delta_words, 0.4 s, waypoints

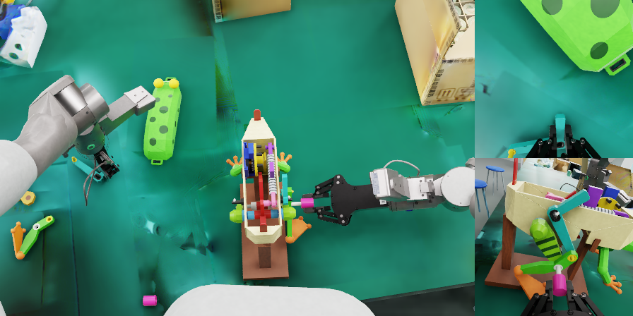R 76 928 408, -97 25 2, -4 -23 97, 17. L -333 1000 524, -7 100 7, 71 10 -69, 10. Camera 1010, -5 88 48, 100 6 0

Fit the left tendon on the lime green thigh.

R right 0 close 17 L right 1 up 2 away 2 tipaway 0 close 10
